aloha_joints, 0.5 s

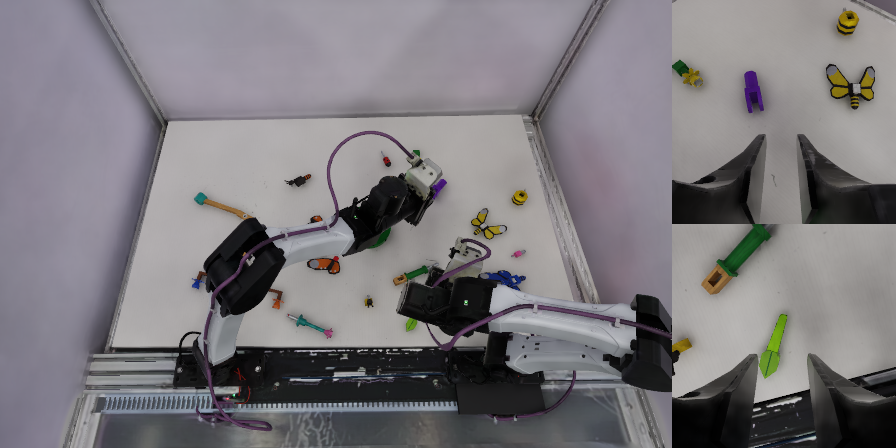R joints 71 60 41 -65 37 92, 124 -173 102, 59 -11 -80, -35 -93 -13, 39. L joints -55 117 80 21 -5 -1, 355 -170 162, 62 -73 -28, -76 -65 1, 22. Camera -150 17 968, 48 2 -88, -1 -100 -3
[-0.958, 2.034, 1.393, 0.361, -0.083, -0.021, 0.26, 1.231, 1.053, 0.721, -1.131, 0.646, 1.604, 0.45]

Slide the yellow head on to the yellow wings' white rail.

[-0.962, 2.039, 1.385, 0.338, -0.085, -0.013, 0.25, 1.504, 1.329, 0.770, -1.034, 0.881, 1.743, 0.46]
